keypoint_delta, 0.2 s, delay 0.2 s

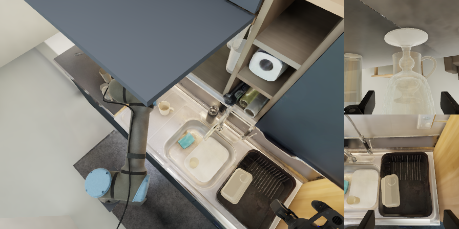R 365 678 -10, 30 89 35, 73 1 -68, 88. L -350 1203 826, -90 39 -20, 21 -3 -98, 85. Camera 1290, 0 90 44, 100 0 0

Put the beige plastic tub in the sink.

L505498500502500496500501505
